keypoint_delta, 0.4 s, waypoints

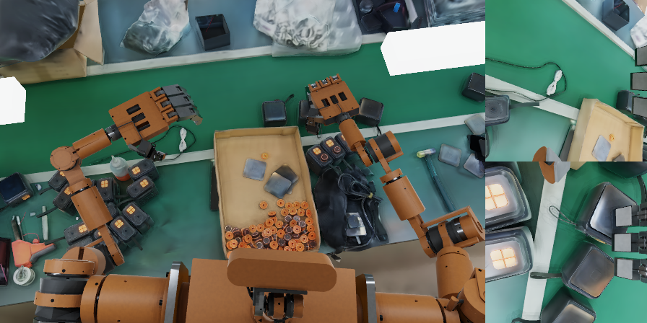R 277 1266 691, 9 95 -30, -60 -19 -78, 83, tips -129 -42 140, -185 -134 129, -164 -166 126, -138 -192 113. L -227 1134 554, -10 99 -2, 20 4 98, 114, tips -131 41 141, -208 171 111, -181 199 109, -155 226 96. Camera 1355, 1 92 39, 100 -1 0

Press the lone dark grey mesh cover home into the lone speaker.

R503509501497499495502500503t500500500i500501498m500500500r500500500 L500500500499500496501500505t499500500i500500500m500500500r500500500
